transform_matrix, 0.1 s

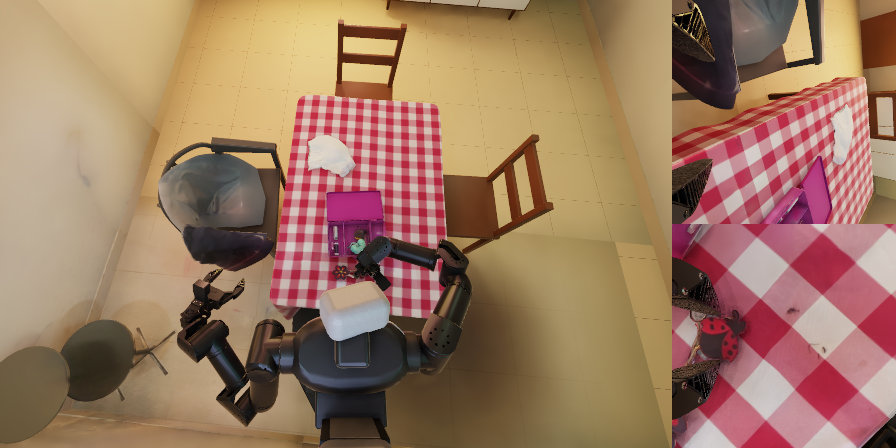R 305 -98 11, -1 1 -100, -60 80 1, 46. L 273 442 204, 75 -32 -57, -38 -92 1, 92. Camera 74 45 1368, 33 -1 -94, -1 -100 1
right matrix: -0.798 -0.603 -0.008 0.305 -0.603 0.798 0.005 -0.098 0.003 0.009 -1.000 0.011; gripper: 0.046
left matrix: 0.535 -0.381 0.754 0.273 -0.211 -0.925 -0.318 0.442 0.818 0.011 -0.574 0.204; gripper: 0.092

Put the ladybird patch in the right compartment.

right matrix: -0.798 -0.603 -0.001 0.304 -0.603 0.798 0.003 -0.098 -0.001 0.003 -1.000 0.024; gripper: 0.024
